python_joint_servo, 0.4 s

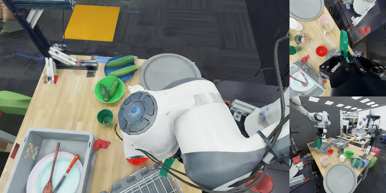R joints -17 -1 42 -122 6 105 -38, 406 208 327, -30 -4 -95, -82 52 24, 20. Camera 480 323 909, 6 -45 -89, -99 -14 0
arm.servo_j([-0.300, -0.011, 0.726, -2.134, 0.098, 1.828, -0.656])
arm.gripper.move(0.020)

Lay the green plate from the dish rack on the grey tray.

arm.servo_j([-0.307, -0.057, 0.711, -2.144, 0.132, 1.840, -0.706])
arm.gripper.move(0.000)
